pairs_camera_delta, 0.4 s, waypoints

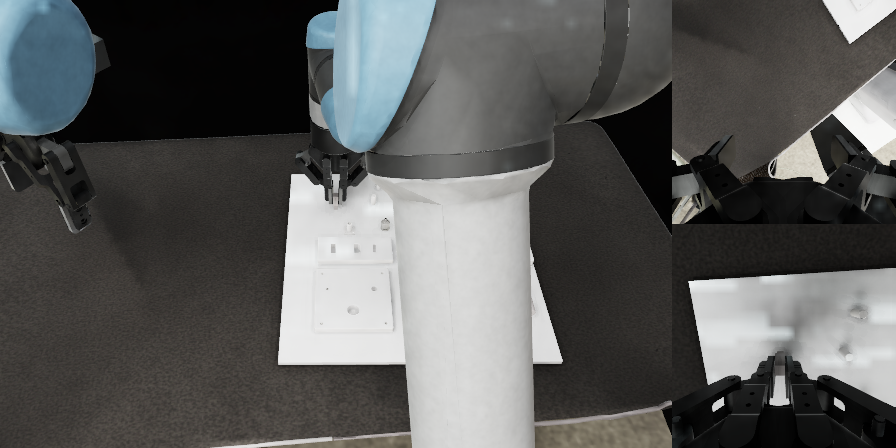R 0 -52 996, 0 70 72, 100 4 -4, 9. L -278 -22 587, -2 69 72, 80 45 -41, 85. Camera 717, 0 -70 -72

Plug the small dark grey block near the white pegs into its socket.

R: position x=+0 y=-6 z=-6 rotation rx=+0.0 ry=-0.2 rz=-0.2 grip=-9 | L: position x=+0 y=+0 z=+0
